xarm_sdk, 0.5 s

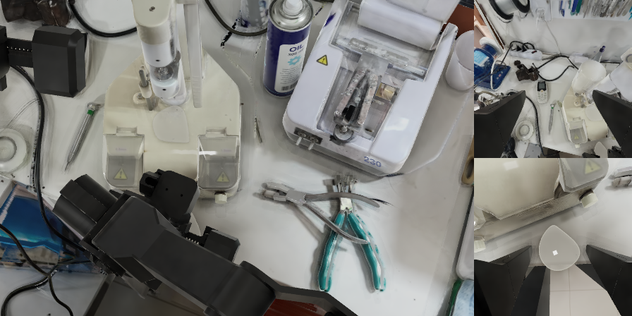R 239 58 17, 39 -12 -91, -25 -97 2, 71. L 356 225 297, 77 -3 -63, -2 -100 2, 86. Camera 37 -52 823, 37 5 -93, 15 -99 0
right.set_servo_cartesian([239.3, 58.4, 16.5, 178.9, -24.3, -14.1])
right.set_gripper_position(700)
left.set_servo_cartesian([355.9, 224.8, 297.0, 178.5, -50.6, -0.2])
left.set_gripper_position(850)

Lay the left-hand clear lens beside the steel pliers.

right.set_servo_cartesian([239.4, 59.0, 13.5, 179.8, -24.4, -14.4])
right.set_gripper_position(646)
